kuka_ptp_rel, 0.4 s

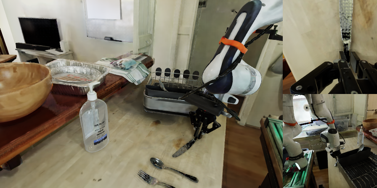R joints -24 16 28 -158 53 176 65, 374 16 18, 9 20 -97, 91 -42 0, 13. Camera 384 605 480, 36 -81 -46, -91 -42 3

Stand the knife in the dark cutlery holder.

PTP_REL {A1 1.92, A2 -16.44, A3 -2.44, A4 -4.13, A5 -10.80, A6 -12.65, A7 12.90}
GRIP(0.2)
